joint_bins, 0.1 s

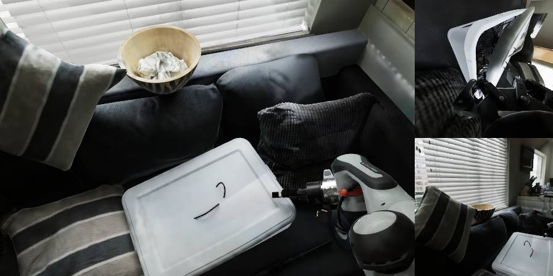R joints -82 75 27 -83 17 113 -71, 401 -352 191, 37 78 -51, -6 57 82, 61. Camera 137 4 1179, 51 -16 -85, -31 -95 0

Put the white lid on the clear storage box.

130 132 127 137 128 123 129 176
